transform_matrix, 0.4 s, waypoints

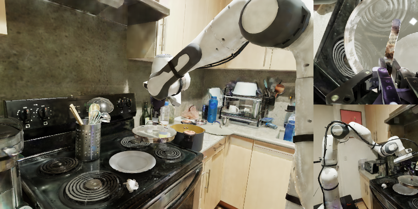R 610 -262 200, 28 -30 -91, -46 79 -40, 14. Camera 86 464 441, 57 -80 -17, -81 -59 6
matrix: -0.840 -0.464 0.281 0.610 -0.536 0.790 -0.296 -0.262 -0.084 -0.399 -0.913 0.200; gripper: 0.014

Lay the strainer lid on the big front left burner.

matrix: -0.846 -0.449 0.288 0.624 -0.525 0.796 -0.301 -0.099 -0.094 -0.406 -0.909 0.189; gripper: 0.000
